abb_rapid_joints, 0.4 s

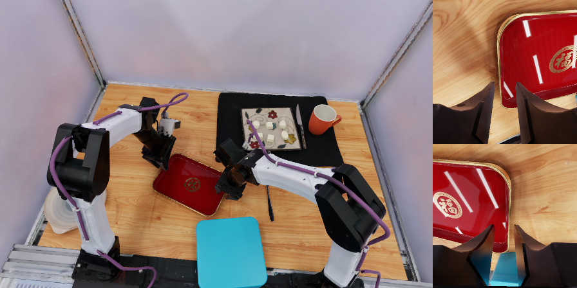R joints 48 108 71 -35 4 70, 253 3 42, 26 18 -95, -35 -90 -26, 29. L joints -7 110 75 -48 17 12, 335 220 43, 8 -31 -95, -36 -90 26, 30. Camera -110 20 847, 56 2 -83, 8 -100 3
T_ROB_R: MoveAbsJ [47.9,107.6,71.0,-35.2,4.1,70.2], vmax, fine, tool0;
T_ROB_R: g_MoveTo 29.4;
T_ROB_L: MoveAbsJ [-7.0,110.2,75.2,-48.1,17.2,12.5], vmax, fine, tool0;
T_ROB_L: g_MoveTo 30.2;

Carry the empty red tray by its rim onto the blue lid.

T_ROB_R: MoveAbsJ [48.0,109.8,69.0,-31.7,3.8,70.3], vmax, fine, tool0;
T_ROB_R: g_MoveTo 23.9;
T_ROB_L: MoveAbsJ [-7.0,112.8,73.9,-44.5,16.7,12.5], vmax, fine, tool0;
T_ROB_L: g_MoveTo 23.9;
